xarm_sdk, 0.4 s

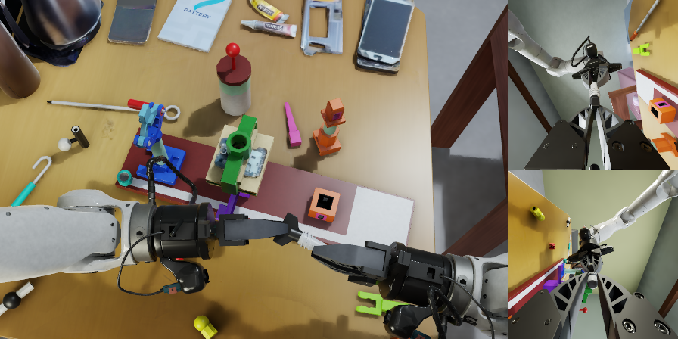R 288 -24 162, 12 99 7, -7 -6 100, 15. L 307 30 166, 10 -99 7, 30 -4 -95, 9. Camera 92 42 834, 40 4 -91, 11 -99 0
right.set_servo_cartesian([288.1, -24.3, 161.6, 86.0, 3.5, 173.0])
right.set_gripper_position(141)
left.set_servo_cartesian([307.5, 29.9, 166.1, -85.5, 17.3, -172.6])
left.set_gripper_position(89)

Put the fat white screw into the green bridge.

right.set_servo_cartesian([287.8, -24.2, 162.4, 85.9, 3.5, 173.0])
right.set_gripper_position(249)
left.set_servo_cartesian([306.6, 29.6, 166.1, -85.5, 17.3, -172.6])
left.set_gripper_position(0)
